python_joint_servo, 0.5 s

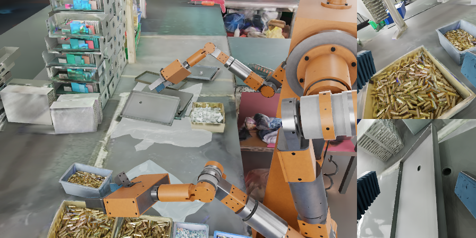R joints 120 -79 -88 -89 38 71 12, 607 -255 108, 70 41 -58, 4 -84 -55, 77. L joints -70 -98 99 -140 13 52 20, 464 394 144, 93 1 -36, -11 -94 -32, 88. Camera 75 867 760, 30 -78 -55, -94 -35 0
right.servo_j([2.089, -1.374, -1.541, -1.549, 0.659, 1.247, 0.215])
right.gripper.move(0.077)
left.servo_j([-1.227, -1.709, 1.730, -2.447, 0.226, 0.913, 0.346])
left.gripper.move(0.088)

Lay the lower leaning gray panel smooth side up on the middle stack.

right.servo_j([2.048, -1.371, -1.423, -1.453, 0.909, 1.200, 0.155])
right.gripper.move(0.086)
left.servo_j([-1.226, -1.711, 1.731, -2.442, 0.227, 0.909, 0.346])
